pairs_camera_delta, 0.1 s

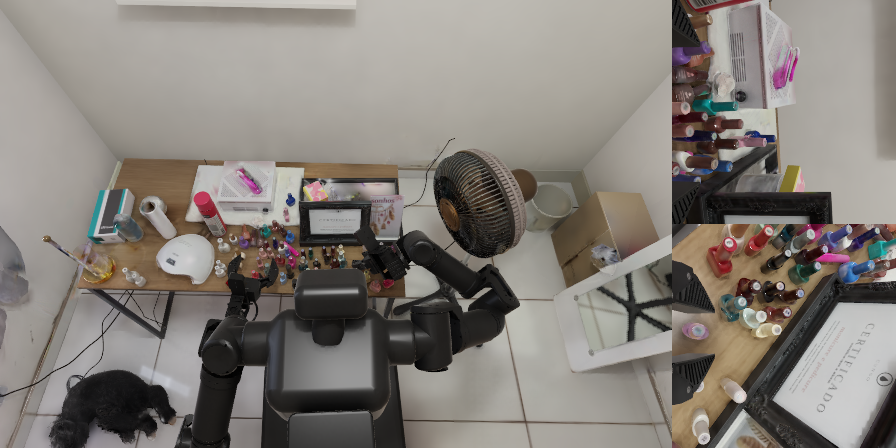R 86 124 1355, -32 8 94, 77 -56 31, 37. L -271 108 1354, 9 -69 71, 99 11 -2, 108. Camera 1361, 0 -49 -87

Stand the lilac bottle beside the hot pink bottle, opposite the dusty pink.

R: position x=-5 y=-2 z=+1 rotation rx=+0.0 ry=-0.3 rz=+0.6 grip=+1
